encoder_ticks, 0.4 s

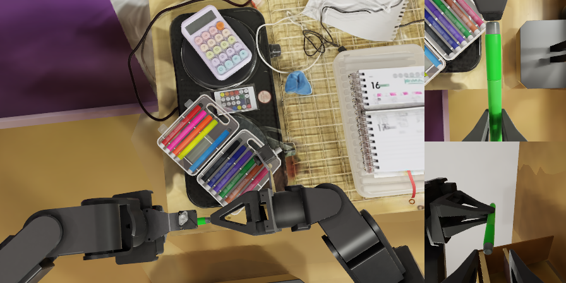R joints -37 10 27 -107 -103 -51 64, 409 47 195, -1 96 -26, 0 -26 -96, 29. L joints 91 -48 -95 98 87 -40 -62, 409 144 180, -1 -39 -92, -100 1 0, 11. Camera 385 66 899, 21 -3 -98, -12 -99 0
1632,2162,2351,835,871,1466,2780,29,3081,1507,969,3163,3034,1596,1345,11

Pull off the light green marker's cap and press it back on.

1640,2233,2287,777,828,1441,2826,30,3078,1549,956,3140,3049,1706,1312,6
